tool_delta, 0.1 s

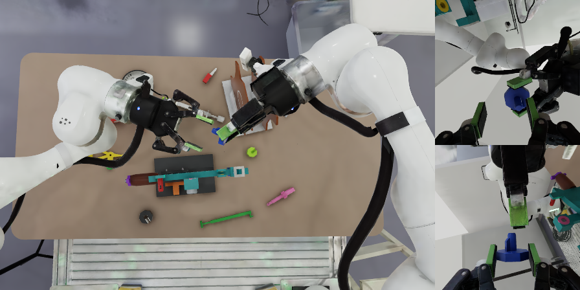R 55 647 74, -80 17 -57, 22 98 -1, 43. L 12 669 76, 91 -16 -39, 37 -15 92, 53. Camera 1020, 6 99 8, 100 -6 0

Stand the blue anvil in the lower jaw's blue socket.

R494482475503506512460 L491502488501509500501
